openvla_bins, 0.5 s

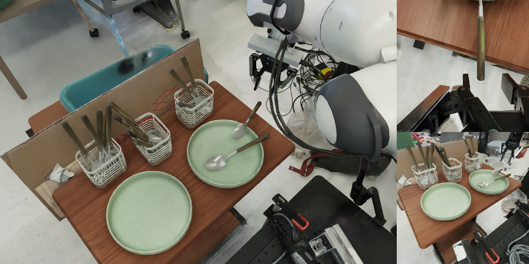R 196 -126 990, -17 76 63, -86 -42 28, 46. Camera 822, 0 -55 -84

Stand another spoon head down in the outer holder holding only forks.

122 143 146 127 125 124 87
